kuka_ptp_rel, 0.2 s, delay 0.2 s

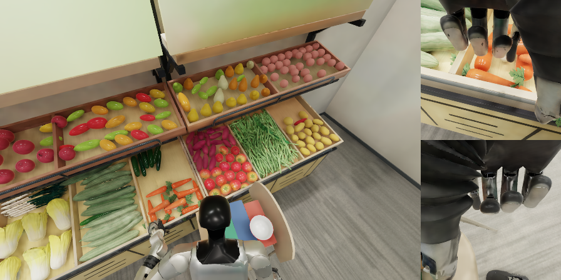R joints 0 -12 -14 47 -4 -1 -5, -48 -278 147, 27 54 -80, -2 83 56, 72, tips -17 -65 142, -16 -158 135, 5 -90 98, 16 -92 90, 31 -99 81. L joints 16 52 16 -40 16 50 -12, 152 296 353, -1 -31 -95, 72 66 -22, 67, tips -24 65 139, -23 150 133, -3 95 93, 11 100 86, 25 101 78. Camera -73 7 1411, 63 1 -78, -3 -100 -3

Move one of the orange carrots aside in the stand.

L: PTP_REL {A1 -17.91, A2 3.51, A3 -13.99, A4 8.01, A5 3.13, A6 -1.01, A7 -2.01}
L: GRIP(56.4)
L: SET_thumb({thumb_x 0.8, thumb_y 1.7, thumb_z 0.0})
L: SET_index({index_x 0.7, index_y -1.9, index_z 0.3})
